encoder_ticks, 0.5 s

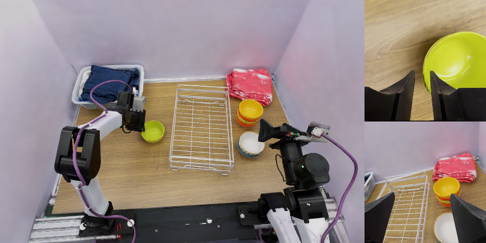R joints 2 13 32 -11 6 17, 222 -304 328, 99 -8 14, -3 -95 -30, 84. L joints -12 107 70 -22 10 0, 407 189 54, 46 -28 -85, -30 -94 14, 23. Camera -134 25 896, 56 -3 -83, -6 -100 0
2066,2194,2418,1919,2119,2237,84,1908,3265,2841,1803,2164,2051,23

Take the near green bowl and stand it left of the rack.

2066,2194,2418,1919,2119,2237,85,1941,3153,3057,1487,2192,2079,60
